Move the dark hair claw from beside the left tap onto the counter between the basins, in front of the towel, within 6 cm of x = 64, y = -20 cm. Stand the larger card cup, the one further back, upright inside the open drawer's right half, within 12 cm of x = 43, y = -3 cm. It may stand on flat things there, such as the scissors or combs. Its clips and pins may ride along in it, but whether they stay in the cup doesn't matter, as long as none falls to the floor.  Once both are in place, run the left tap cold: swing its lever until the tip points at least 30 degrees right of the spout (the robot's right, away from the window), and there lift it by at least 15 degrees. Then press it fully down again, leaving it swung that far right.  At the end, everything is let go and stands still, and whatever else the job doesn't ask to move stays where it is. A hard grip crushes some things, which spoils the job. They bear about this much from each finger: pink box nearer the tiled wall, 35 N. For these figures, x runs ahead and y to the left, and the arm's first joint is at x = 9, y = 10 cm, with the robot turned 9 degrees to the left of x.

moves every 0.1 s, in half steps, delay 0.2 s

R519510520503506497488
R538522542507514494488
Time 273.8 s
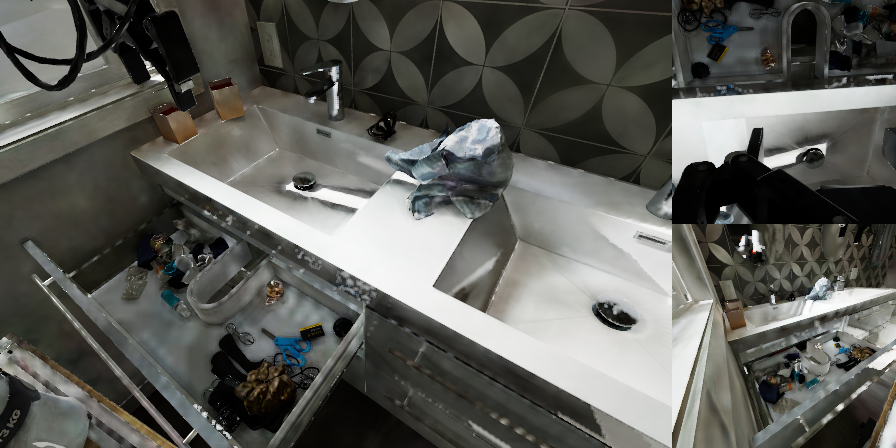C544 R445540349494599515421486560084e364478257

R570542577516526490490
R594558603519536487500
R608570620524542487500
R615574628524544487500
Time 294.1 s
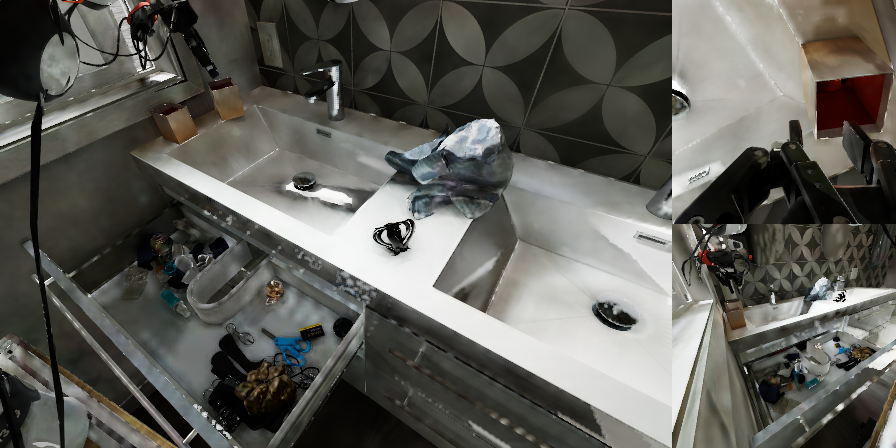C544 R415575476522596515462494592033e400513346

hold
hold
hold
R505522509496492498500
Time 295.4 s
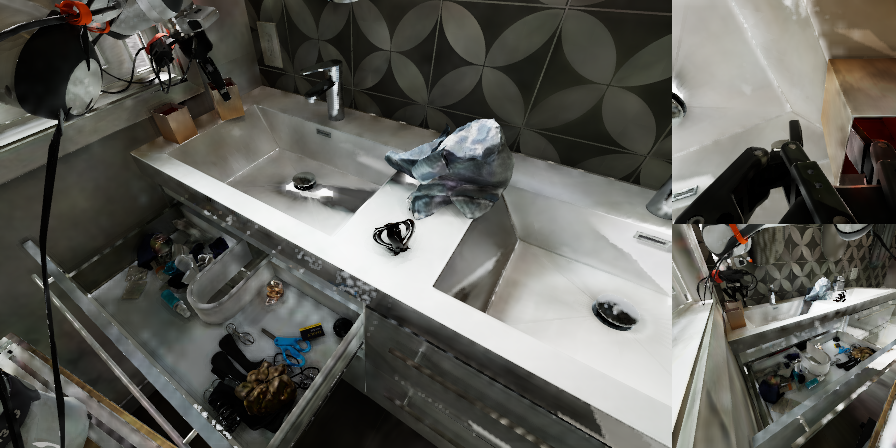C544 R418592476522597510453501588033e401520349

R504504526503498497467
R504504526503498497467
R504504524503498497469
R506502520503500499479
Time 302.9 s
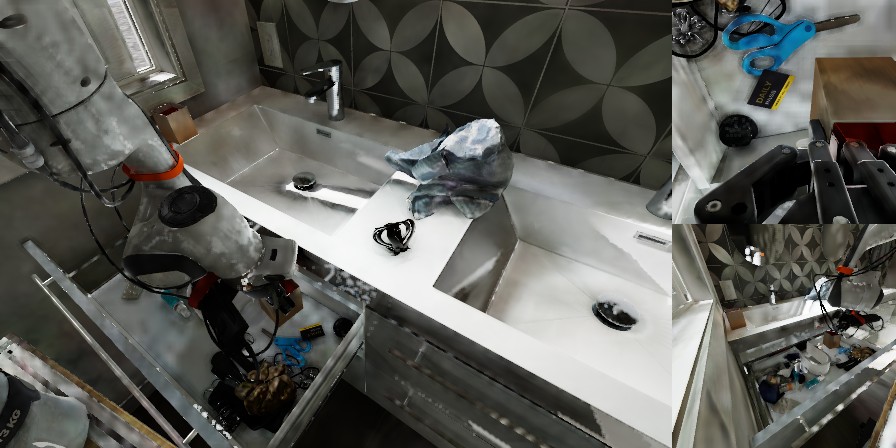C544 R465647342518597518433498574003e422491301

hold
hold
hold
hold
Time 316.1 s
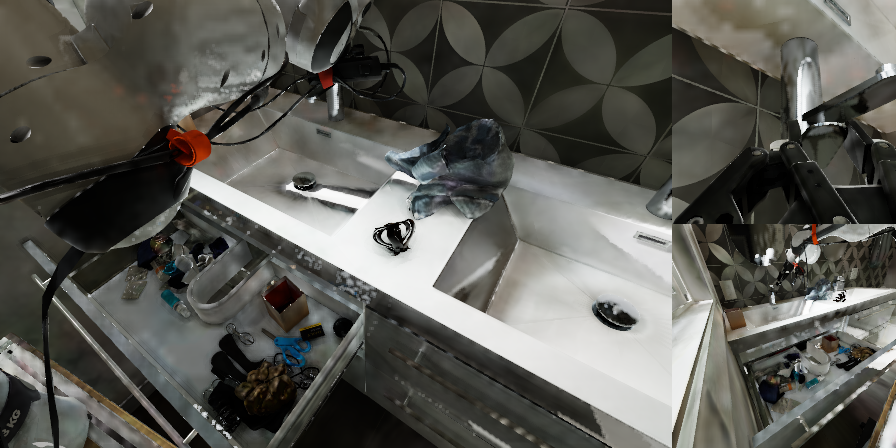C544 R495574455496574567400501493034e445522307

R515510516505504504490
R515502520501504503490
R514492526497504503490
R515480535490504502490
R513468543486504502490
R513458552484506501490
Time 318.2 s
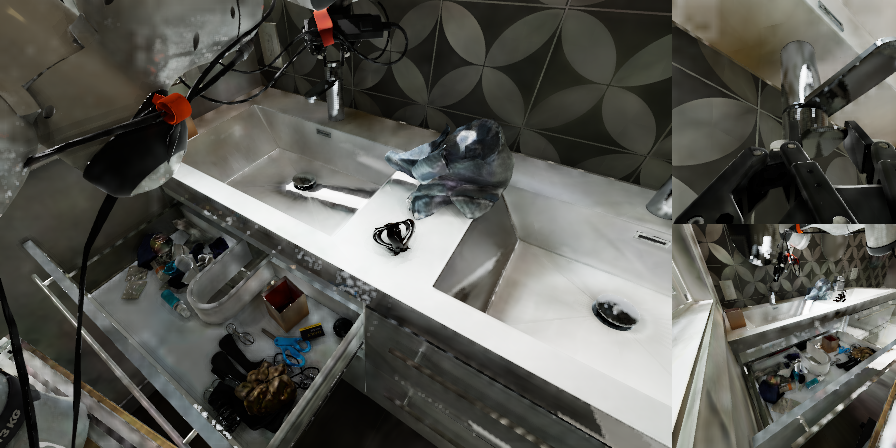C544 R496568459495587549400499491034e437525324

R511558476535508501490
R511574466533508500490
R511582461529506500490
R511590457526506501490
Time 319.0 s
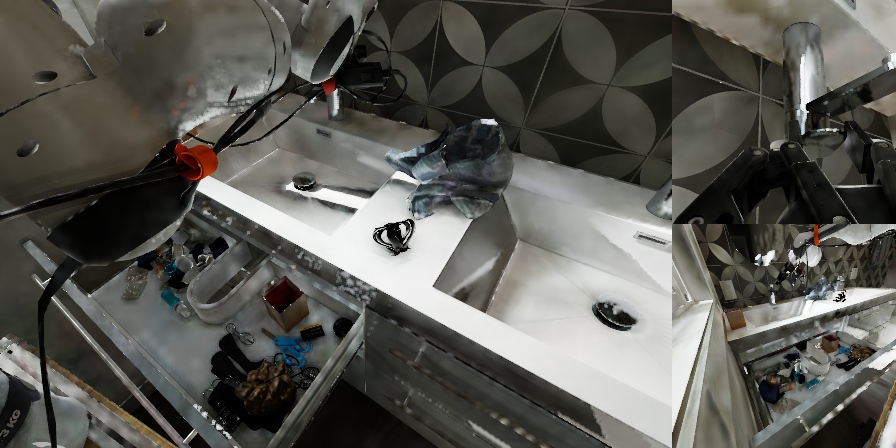C544 R496574455495568574400501493034e447524304

R510572474
R510572474
R510572474
R510570474493500501490
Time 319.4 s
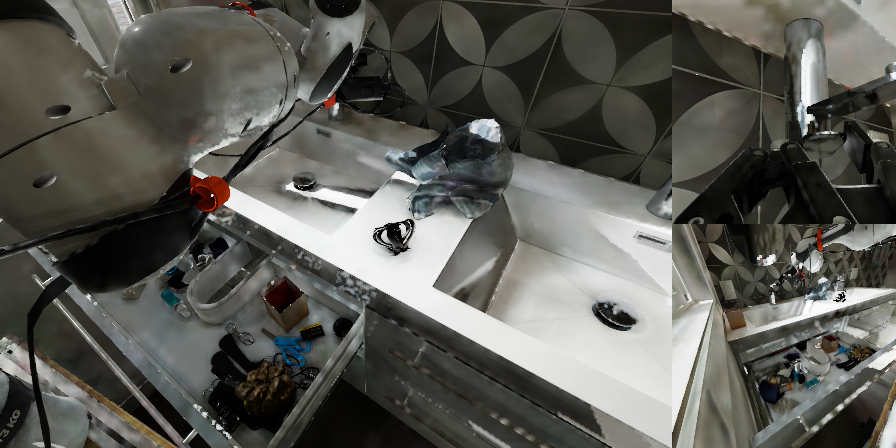C544 R496575455496561579400501494034e449526301

R510570474493500501490
R510572474493500501490
R510570474493500501490
R510570474493500501490
R507554479493500501533
R504536486493500501533
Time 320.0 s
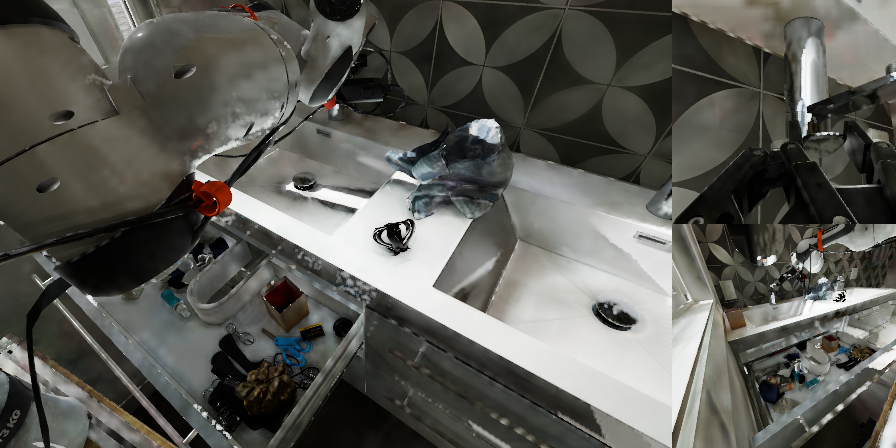C544 R496575455496560580400501494034e450527300

R503518493488500501533
R504492502487502500526
R509472491487506499518
R514458480487510499509
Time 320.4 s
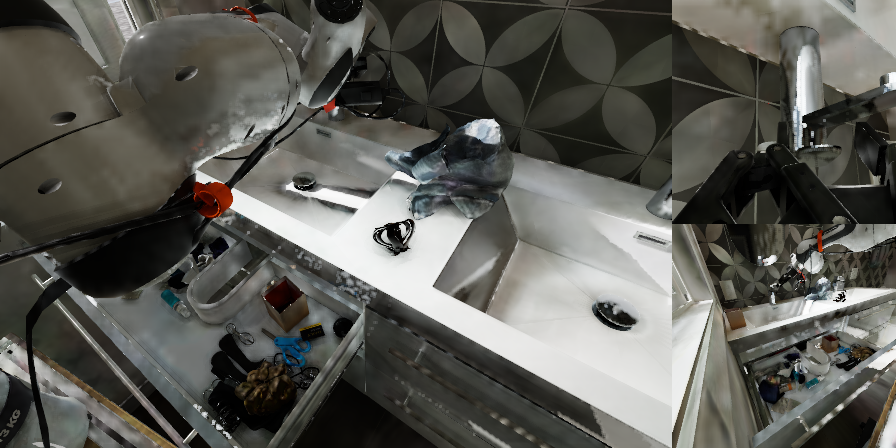C544 R495577454494562578400500493054e449526300

R517442457485516500500
R519434436482520501500
R519428416480522500500
R514426403480522500500
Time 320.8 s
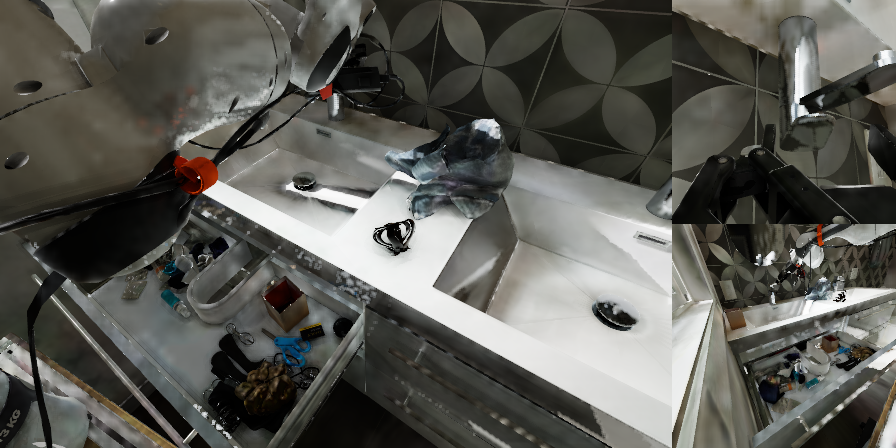C544 R495569453497565576400500496067e447520299

R510438408480522500500
R507452417482520501500
R505476441484516501500
R505494460488512501500
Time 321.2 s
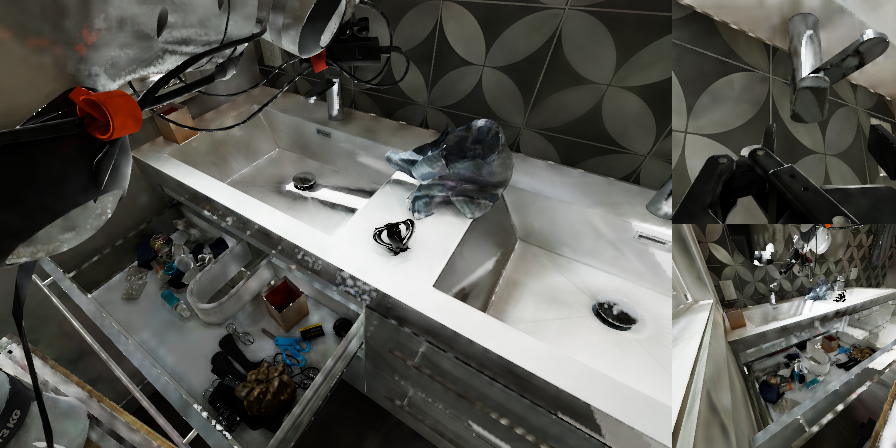C544 R497558444502569572400500502067e442510294

R505504474493510501500
R509508480495508502500
R511506481497508503500
R515504483497508501500
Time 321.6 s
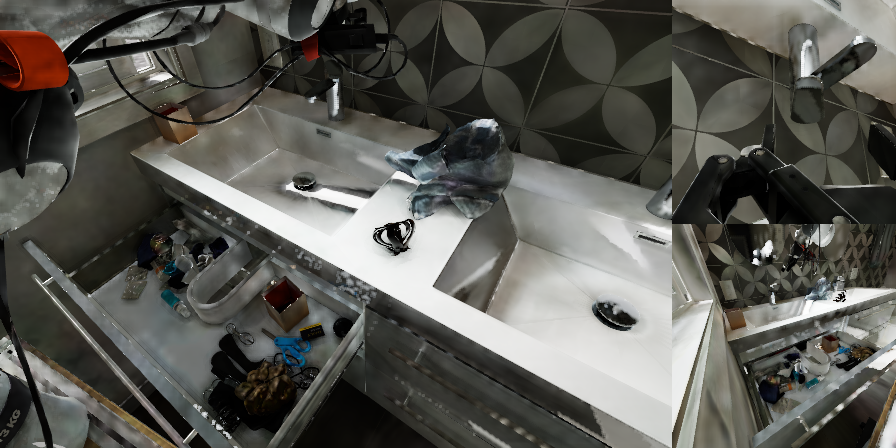C544 R496555440504572569400501505067e439505292

R514502484497506501500
R509502489
R504500495
hold
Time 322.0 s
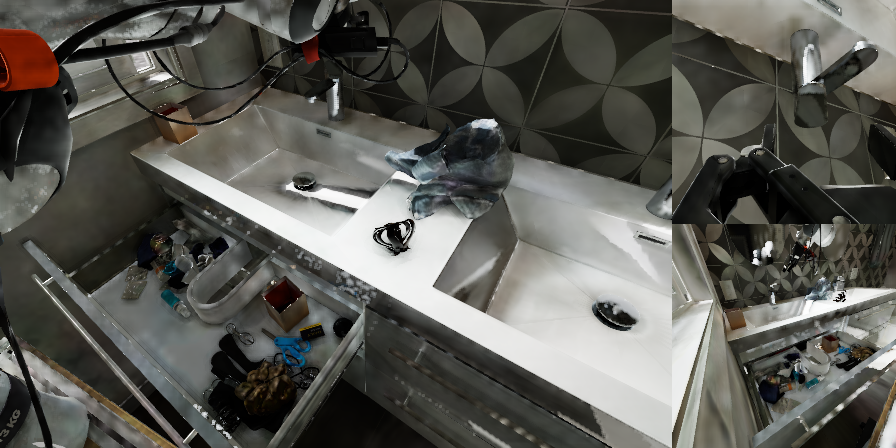C544 R497556438505573569400499507067e439505291

hold
hold
hold
hold
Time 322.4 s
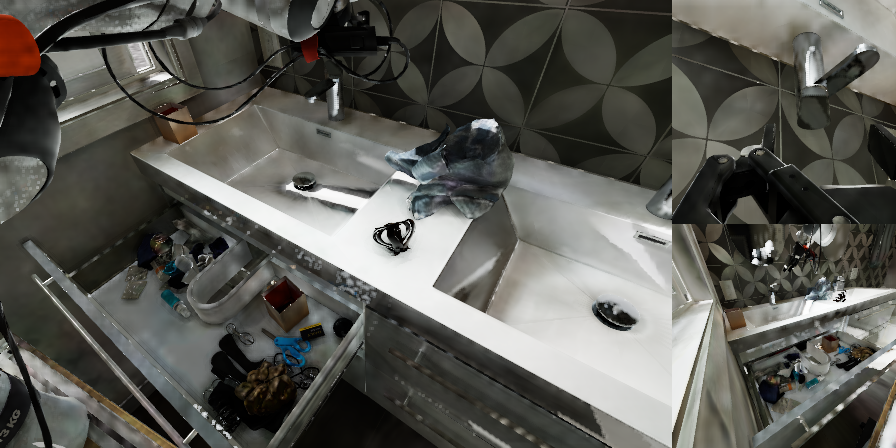C544 R497556437505573568400500508067e438504291

hold
R500500504
R500500504
R500500504
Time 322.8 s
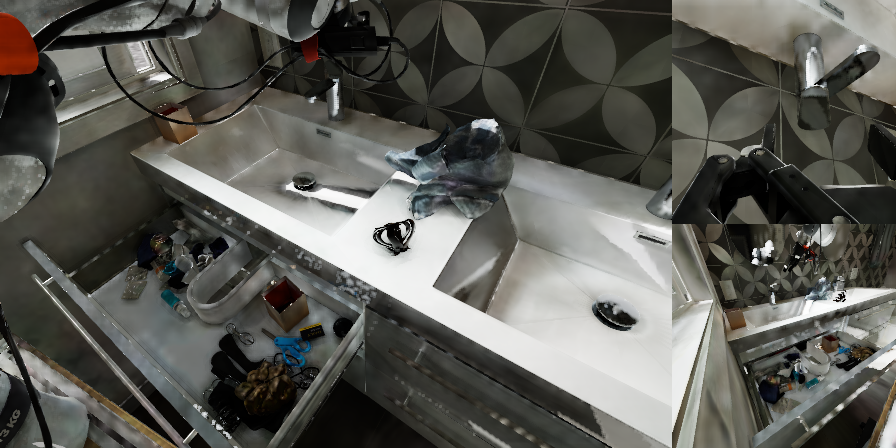C544 R497556437505573568400500508067e438504291

R500500504
hold
hold
hold
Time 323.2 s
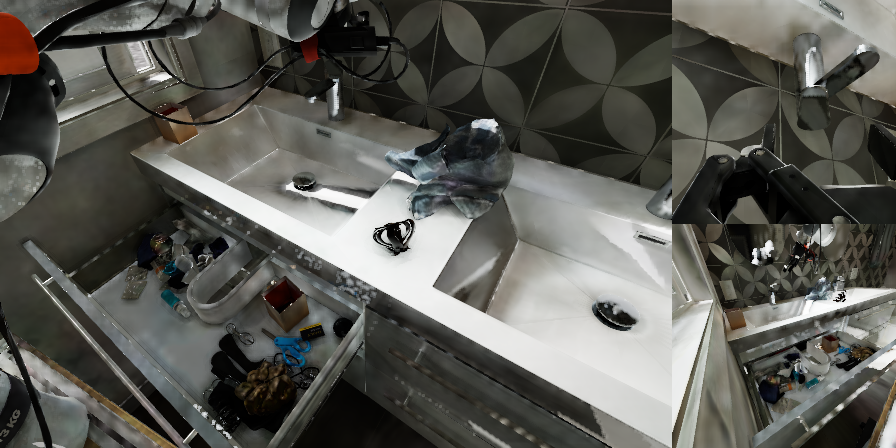C544 R497556437505573568400500508067e438504291

hold
hold
hold
hold
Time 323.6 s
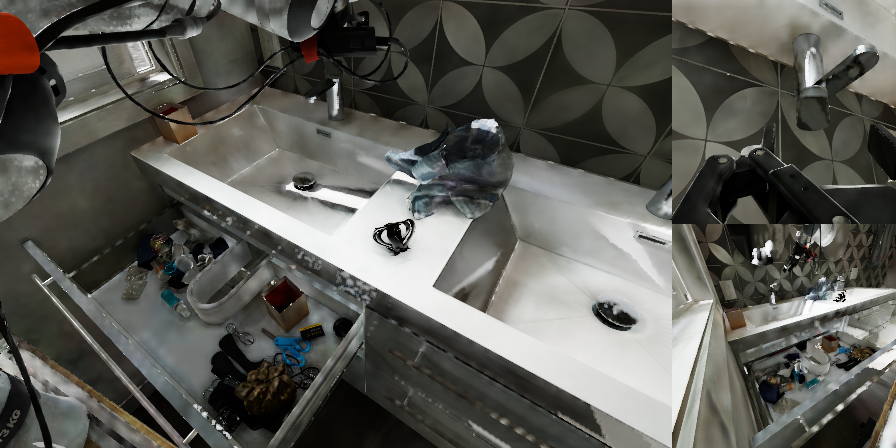C544 R497556437505573568400500508067e438504291

done
